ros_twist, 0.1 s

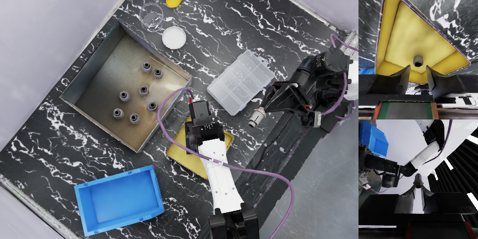R 173 -63 301, 2 99 11, -48 -8 87, 18. L 240 91 44, 3 -4 -100, -77 -64 0, 48. Camera 274 166 1027, 8 -11 -99, -80 -59 0

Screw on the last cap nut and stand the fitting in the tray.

right_twist: {linear: {x: -0.008, y: 0.001, z: 0.001}, angular: {x: -0.03, y: 0.03, z: 0.04}}
right_gripper: {position: 0.000}
left_twist: {linear: {x: 0.003, y: -0.004, z: -0.045}, angular: {x: 0.00, y: 0.00, z: 0.00}}
left_gripper: {position: 0.048}
